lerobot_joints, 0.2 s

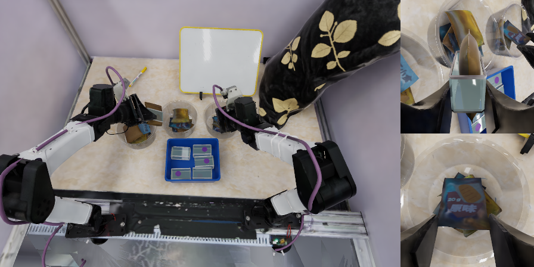R joints 20 83 40 8 -1 -1, 363 -172 94, 76 30 -58, 36 -93 -1, 63. L joints -14 84 52 -5 27 -32, 352 119 152, 57 -62 -54, -17 -73 66, 34. Camera -123 -47 864, 49 -2 -87, -5 -100 0
{"right_j1.pos": 19.8, "right_j2.pos": 82.7, "right_j3.pos": 39.5, "right_j4.pos": 8.5, "right_j5.pos": -0.9, "right_j6.pos": -1.0, "right_grip.pos": 72, "left_j1.pos": -13.9, "left_j2.pos": 83.9, "left_j3.pos": 51.6, "left_j4.pos": -5.1, "left_j5.pos": 27.3, "left_j6.pos": -31.7, "left_grip.pos": 38}

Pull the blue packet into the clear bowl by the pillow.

{"right_j1.pos": 19.7, "right_j2.pos": 83.2, "right_j3.pos": 39.3, "right_j4.pos": 9.5, "right_j5.pos": -0.6, "right_j6.pos": -0.8, "right_grip.pos": 69, "left_j1.pos": -13.4, "left_j2.pos": 83.9, "left_j3.pos": 49.8, "left_j4.pos": -2.7, "left_j5.pos": 28.9, "left_j6.pos": -30.6, "left_grip.pos": 27}
